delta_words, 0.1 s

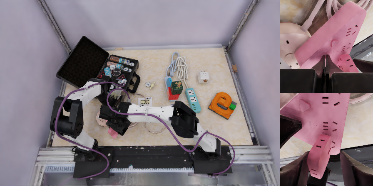R -168 902 294, -20 96 20, 81 28 -51, 53. L -188 913 362, 31 93 -19, 82 -36 -44, 0. Camera 982, -3 87 49, 100 4 0

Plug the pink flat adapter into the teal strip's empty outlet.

R right 0 tipaway 0 close 3 L left 11 down 24 away 14 tipaway 3 cw 2 tipleft 4
